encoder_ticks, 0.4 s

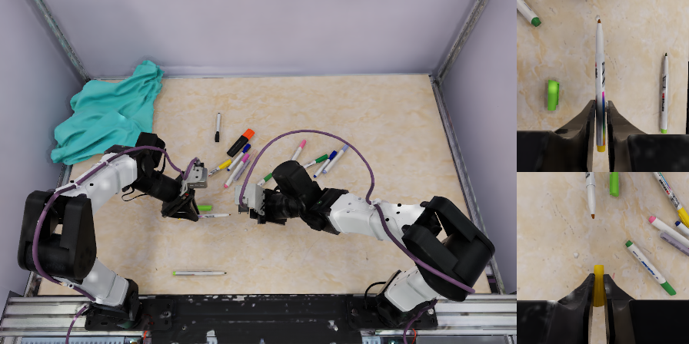R joints 47 85 42 2 -22 -38, 227 4 85, 18 78 -60, 97 -4 24, 10. L joints -10 91 55 -54 49 72, 227 156 84, -14 -74 -66, -97 -2 24, 9. Camera -156 -26 969, 49 2 -87, 0 -100 -3
2584,3017,2523,2075,1793,1616,10,1934,3081,2676,1432,2602,2872,9

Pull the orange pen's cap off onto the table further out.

2461,3128,2647,1915,1652,1553,0,1888,2806,2417,1536,2548,2842,0
